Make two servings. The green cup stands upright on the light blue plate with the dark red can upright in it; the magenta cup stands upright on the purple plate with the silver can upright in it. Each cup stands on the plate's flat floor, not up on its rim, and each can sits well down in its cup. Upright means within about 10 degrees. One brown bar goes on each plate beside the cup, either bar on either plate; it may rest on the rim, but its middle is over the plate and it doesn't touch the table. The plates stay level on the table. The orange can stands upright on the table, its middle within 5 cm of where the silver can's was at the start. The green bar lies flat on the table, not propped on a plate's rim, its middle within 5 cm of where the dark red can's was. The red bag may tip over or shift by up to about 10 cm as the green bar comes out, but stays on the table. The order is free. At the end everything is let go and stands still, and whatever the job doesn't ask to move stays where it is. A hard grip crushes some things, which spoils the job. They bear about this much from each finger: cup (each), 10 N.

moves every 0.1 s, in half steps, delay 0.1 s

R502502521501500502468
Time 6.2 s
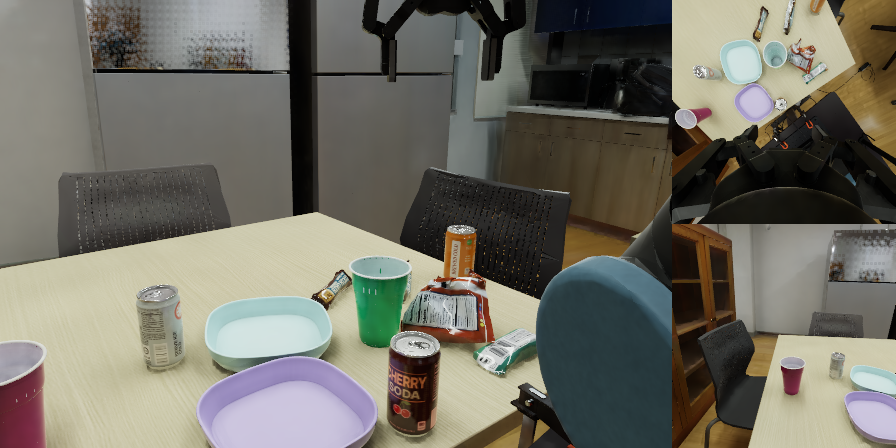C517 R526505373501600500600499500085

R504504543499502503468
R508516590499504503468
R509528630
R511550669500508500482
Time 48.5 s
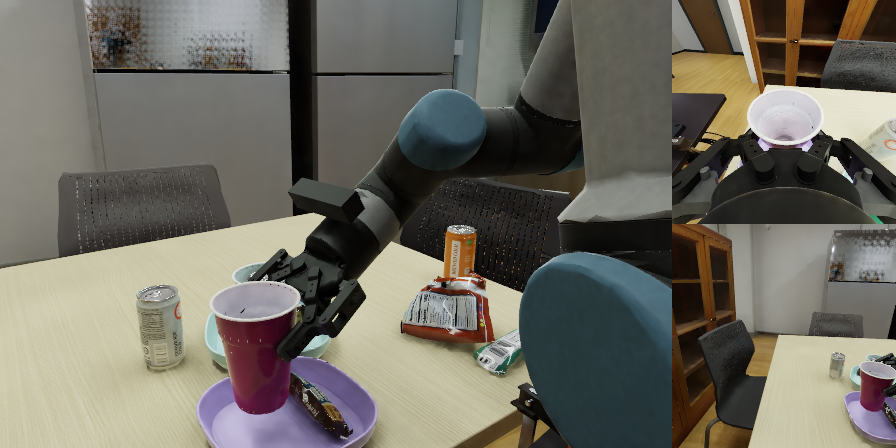C517 R479569365436553444434500575077

hold
hold
hold
hold
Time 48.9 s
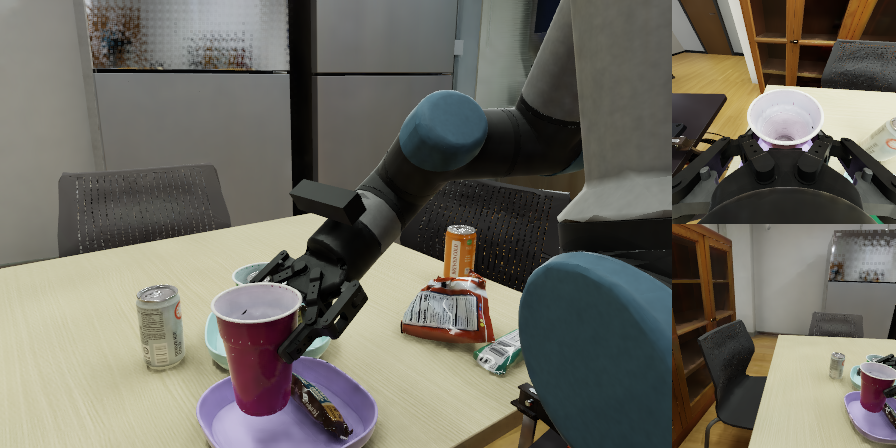C517 R480569364436553444434500575077

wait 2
R498514501
R498528501
R497546499
R497560499
R497562499
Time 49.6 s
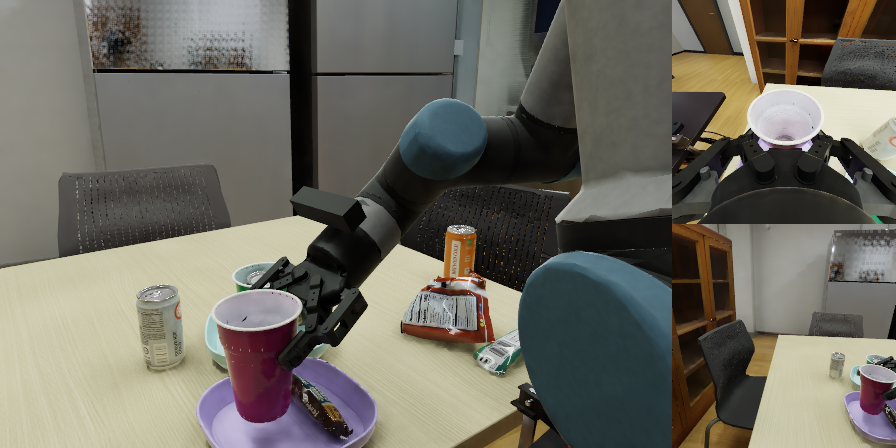C517 R480571364436553444434500575077

R499560498
R499554498
R499548498
R499536498
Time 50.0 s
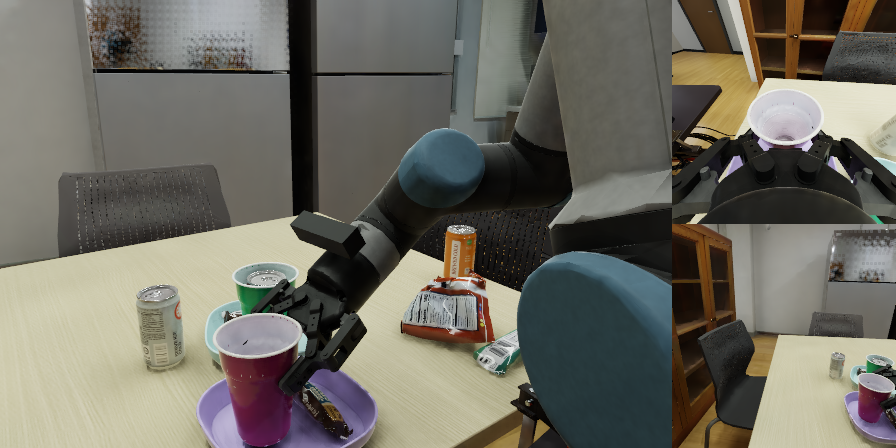C517 R480579364436553444434500575077

R499524498
R499514498500500500508
R499508498500500500508
R499506498500500500508
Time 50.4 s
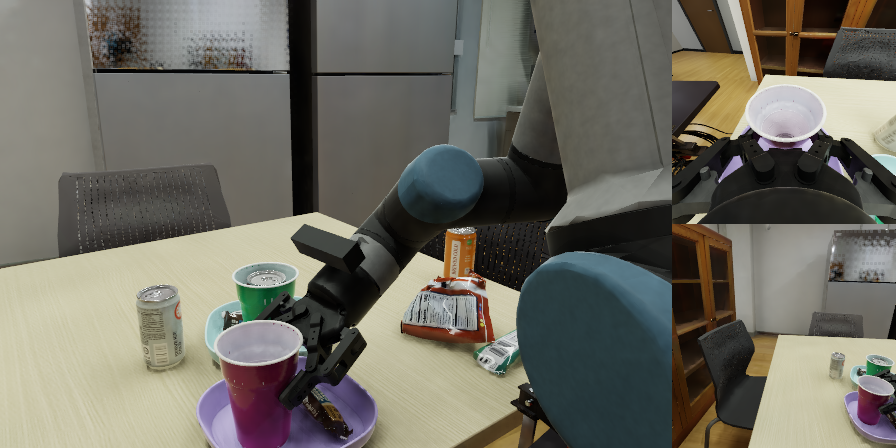C517 R480583364436553444434500576077

R499504498500500500508
hold
hold
hold
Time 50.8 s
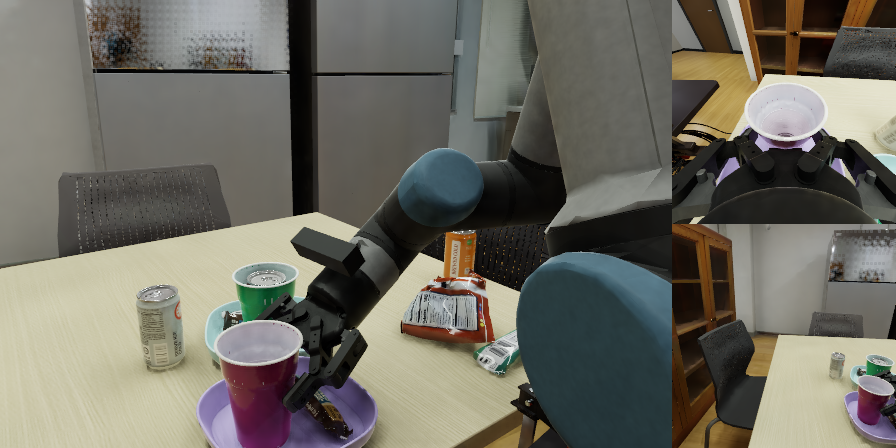C517 R480583364436553444434500576085

hold
R513488512
R524478521
R542462539
R558450553
R561436559504500496500
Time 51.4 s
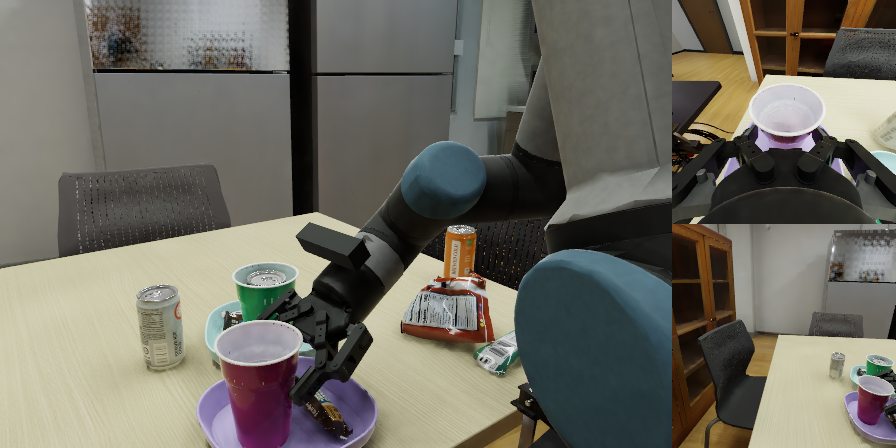C517 R482581366436553444434501575085

R560426561508500494500
R542398575520500481500
R524374588528500470500
R471366607542500454500
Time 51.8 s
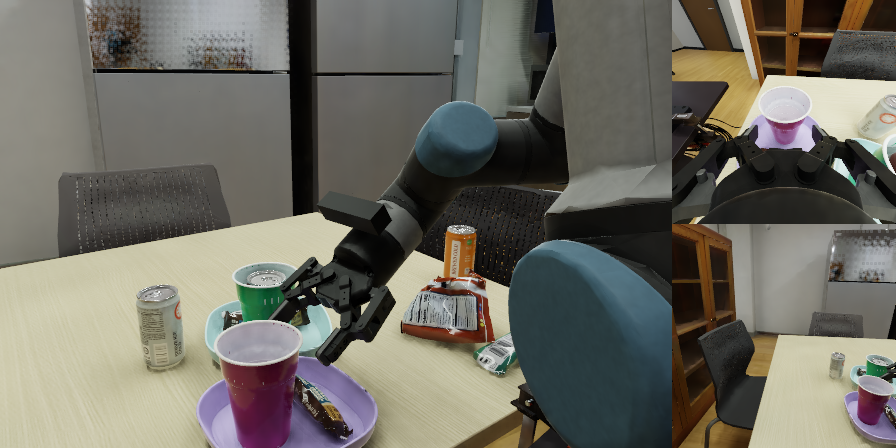C517 R488573373438556446434501575085

R424364621552500443500
R372388623560500432500
R331412621567502428500
R300444614570502426500
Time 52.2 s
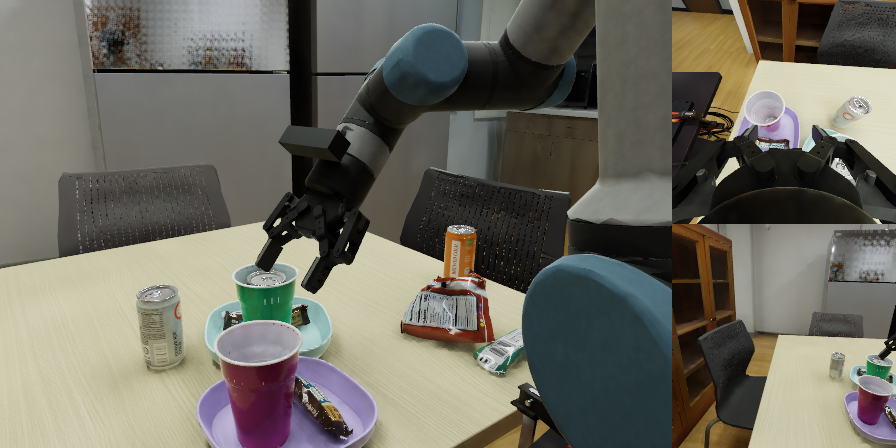C517 R482559386454578457433502575085

R281472608572502425500
R285506593565502434500
R295532581560502441500
R337550560546502454500
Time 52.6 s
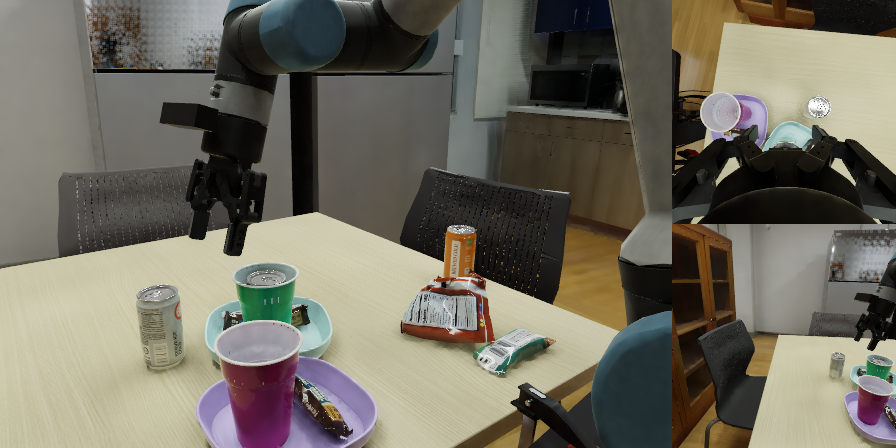C517 R458556399482597482434502575085

R380562543535500467500
R425550524523500479500
R456534515514500488500
R478518509508500494500
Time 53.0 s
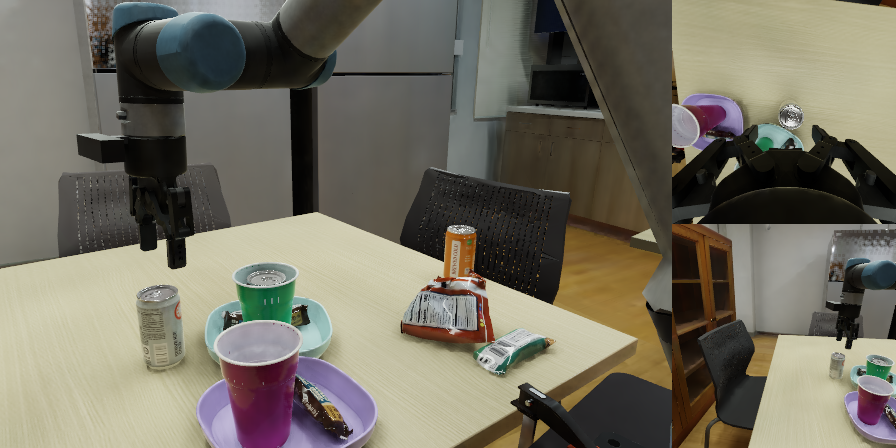C517 R442562404498600497434501575085

R489508505
R494502505
R497500504
R497498504
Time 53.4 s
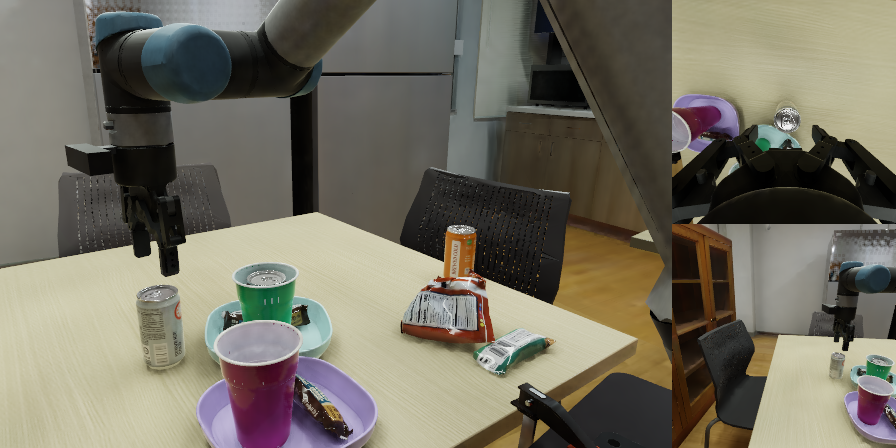C517 R441564405500600500434500575085

R499498503
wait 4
R498514501
R496528502
R496550502
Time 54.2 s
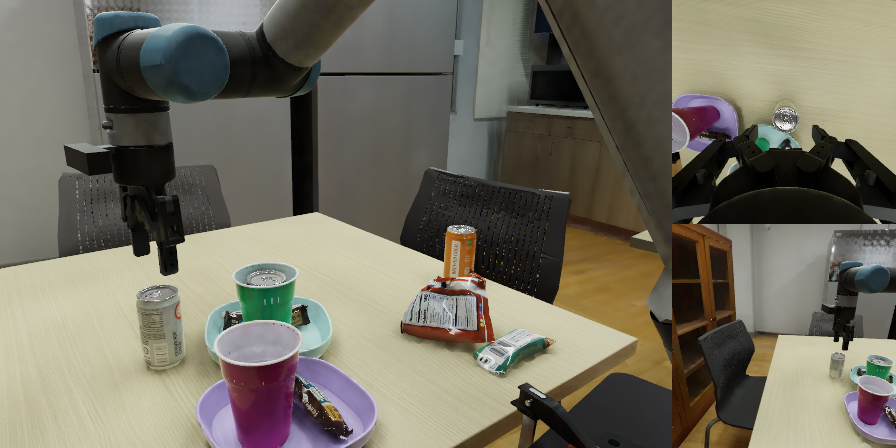C517 R440564405500600500434500575085

R498566501
R499570498
R501570497
R501554497
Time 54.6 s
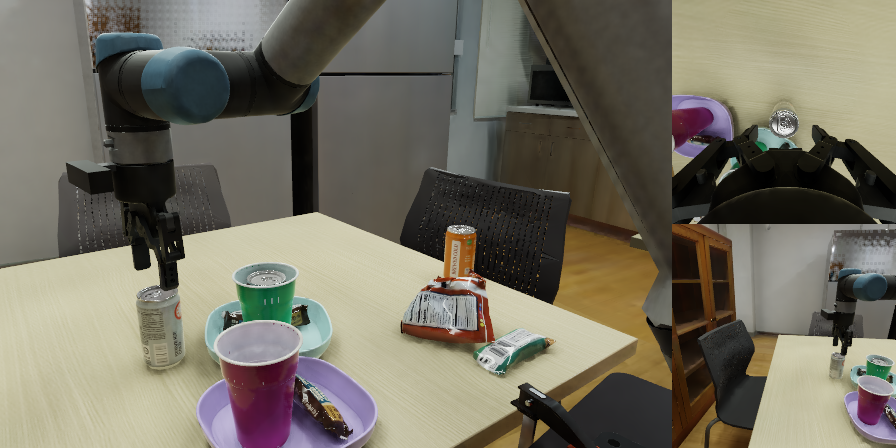C517 R440570406500600501434499575085

R503538496
R503524496
R503514496
R503508496497500499460
